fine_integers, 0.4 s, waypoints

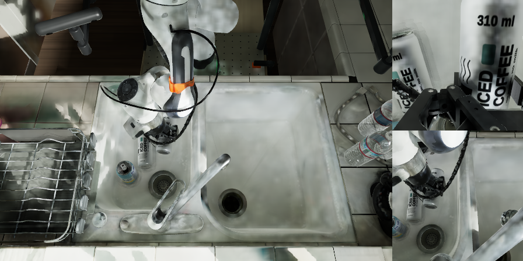R 350 -114 -108, 1 20 -98, 8 98 20, 59. Camera 736 23 839, -41 -2 -91, -5 100 0
34969,-11393,-10816,-1246,-31212,-3137,5913

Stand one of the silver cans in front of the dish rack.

34277,-17932,-2566,3767,-29560,184,5827
